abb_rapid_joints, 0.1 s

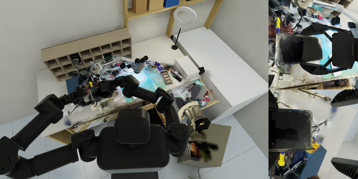R joints -66 -4 63 -97 3 43 63, 429 240 196, 5 72 -69, 83 36 43, 80. L joints -53 119 -45 -142 57 23 -29, 379 304 251, 56 -39 -73, -82 -36 -44, 94. Camera -126 -7 1145, 51 -1 -86, -4 -100 -1
T_ROB_R: MoveAbsJ [-65.8,-4.5,62.7,-97.4,3.4,42.8,62.7], vmax, fine, tool0;
T_ROB_R: g_MoveTo 79.7;
T_ROB_L: MoveAbsJ [-53.2,119.0,-44.7,-142.5,57.5,23.4,-29.4], vmax, fine, tool0;
T_ROB_L: g_MoveTo 94.4;

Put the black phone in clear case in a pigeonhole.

T_ROB_R: g_MoveTo 64.2;
T_ROB_L: MoveAbsJ [-49.3,112.3,-42.4,-142.2,56.5,29.0,-26.0], vmax, fine, tool0;
